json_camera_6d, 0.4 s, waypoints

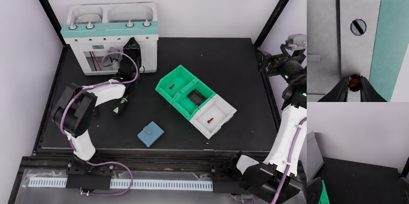R 400 -177 717, -22 -75 62, 97 -19 11, 86. L -90 -262 916, -5 -88 48, -4 -48 -88, 13. Camera 955, -1 -47 -88
{"right": {"position": [0.400, -0.177, 0.717], "rotation": [-0.039, -0.631, -0.775, 0.975, -0.195, 0.109], "gripper": 0.086}, "left": {"position": [-0.090, -0.262, 0.916], "rotation": [-0.998, 0.062, 0.012, -0.041, -0.477, -0.878], "gripper": 0.013}}

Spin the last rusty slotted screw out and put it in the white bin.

{"right": {"position": [0.400, -0.176, 0.717], "rotation": [-0.039, -0.631, -0.775, 0.975, -0.195, 0.109], "gripper": 0.086}, "left": {"position": [-0.091, -0.256, 0.913], "rotation": [-0.984, 0.129, 0.125, -0.171, -0.459, -0.872], "gripper": 0.000}}
